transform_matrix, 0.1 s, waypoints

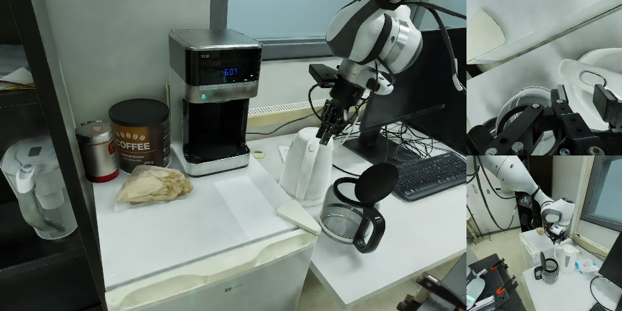R 577 -143 273, 11 20 -97, 81 -58 -2, 34. Camera 163 500 657, 66 -53 -54, -59 -80 7
matrix: 0.574 0.811 0.113 0.577 0.787 -0.584 0.196 -0.143 0.225 -0.023 -0.974 0.273; gripper: 0.034

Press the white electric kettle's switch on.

matrix: 0.561 0.817 0.135 0.588 0.794 -0.577 0.194 -0.147 0.236 -0.002 -0.972 0.264
